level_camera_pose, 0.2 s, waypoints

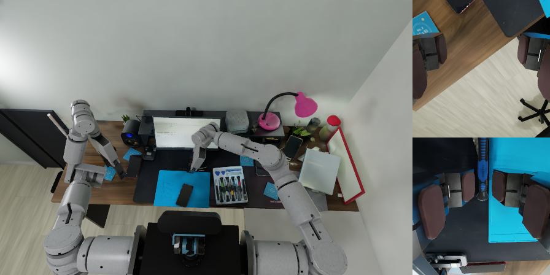R -93 1300 661, -30 95 1, -11 -2 -99, 32. L -473 1115 553, 1 99 -10, 75 -7 -66, 102. Camera 1334, 1 82 57, 100 -1 0
R477825415470595501489498401032 L382779388501599490575493434102

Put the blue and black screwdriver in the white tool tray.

R476826415470595501489498401032
